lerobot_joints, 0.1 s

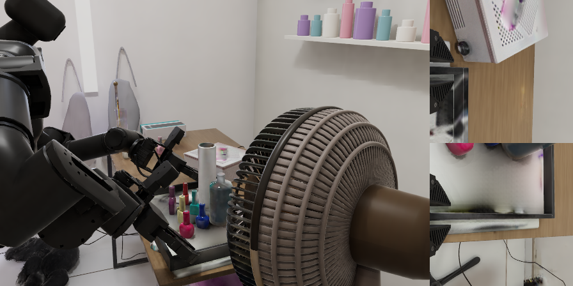R joints -4 -76 54 -140 -81 2 -60, 342 -239 39, 65 1 -76, 0 -100 -1, 25. L joints -6 23 -21 -113 44 44 40, 547 147 39, 81 0 -58, 0 -100 0, 24. Camera 75 -987 569, 39 87 -30, 91 -40 0
{"right_j1.pos": -4.4, "right_j2.pos": -76.3, "right_j3.pos": 54.2, "right_j4.pos": -140.5, "right_j5.pos": -80.7, "right_j6.pos": 1.8, "right_j7.pos": -60.2, "right_grip.pos": 23, "left_j1.pos": -6.5, "left_j2.pos": 23.2, "left_j3.pos": -21.0, "left_j4.pos": -112.9, "left_j5.pos": 44.0, "left_j6.pos": 43.7, "left_j7.pos": 39.5, "left_grip.pos": 22}

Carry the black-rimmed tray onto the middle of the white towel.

{"right_j1.pos": -4.3, "right_j2.pos": -76.2, "right_j3.pos": 54.4, "right_j4.pos": -140.4, "right_j5.pos": -80.7, "right_j6.pos": 2.0, "right_j7.pos": -60.5, "right_grip.pos": 23, "left_j1.pos": -6.5, "left_j2.pos": 23.2, "left_j3.pos": -21.0, "left_j4.pos": -112.9, "left_j5.pos": 44.1, "left_j6.pos": 43.9, "left_j7.pos": 39.6, "left_grip.pos": 23}
